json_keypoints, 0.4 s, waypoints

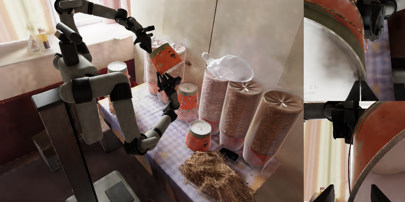R 409 -68 458, 0 75 66, 100 1 0, 31. L 414 28 543, 1 -74 -68, -100 -1 0, 1. Camera -225 -815 991, 49 64 -59, 79 -61 0
{"right": {"points": [409.2, -157.3, 378.2, 383.1, -67.7, 457.9, 434.2, -67.4, 457.9]}, "left": {"points": [412.3, 116.4, 624.7, 402.9, 28.1, 543.4, 424.3, 28.3, 543.5]}}

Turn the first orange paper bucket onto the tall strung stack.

{"right": {"points": [410.3, -191.5, 347.6, 388.4, -101.3, 426.8, 433.7, -101.5, 426.7]}, "left": {"points": [401.9, 151.5, 634.6, 393.7, 62.9, 553.5, 413.7, 63.1, 553.7]}}
